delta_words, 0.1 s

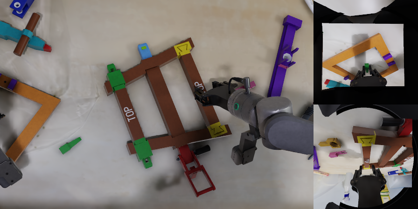R 265 780 234, -19 87 46, -93 0 -37, 39. L -220 832 144, -11 98 15, -82 0 -57, 15. Camera 848, 18 96 23, 98 -18 0

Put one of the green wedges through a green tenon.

R right 0 open 1 L right 0 tipaway 0 close 11
